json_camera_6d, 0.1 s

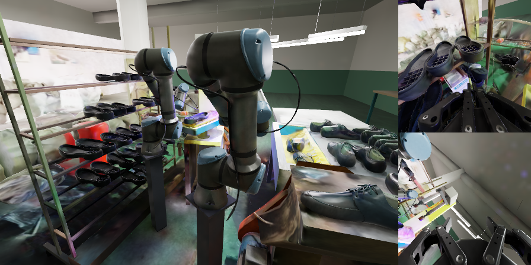R 206 -304 880, -9 -78 62, 56 -56 -62, 87. L -262 -237 1600, -49 28 83, 86 2 50, 8. Camera 523, 0 -94 -33
{"right": {"position": [0.206, -0.304, 0.880], "rotation": [-0.826, -0.292, -0.482, 0.556, -0.555, -0.618], "gripper": 0.087}, "left": {"position": [-0.262, -0.237, 1.600], "rotation": [-0.123, -0.959, 0.255, 0.863, 0.023, 0.504], "gripper": 0.008}}

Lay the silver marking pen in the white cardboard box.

{"right": {"position": [0.206, -0.304, 0.880], "rotation": [-0.826, -0.291, -0.482, 0.556, -0.555, -0.618], "gripper": 0.087}, "left": {"position": [-0.286, -0.220, 1.617], "rotation": [-0.270, -0.956, 0.119, 0.783, -0.146, 0.605], "gripper": 0.000}}
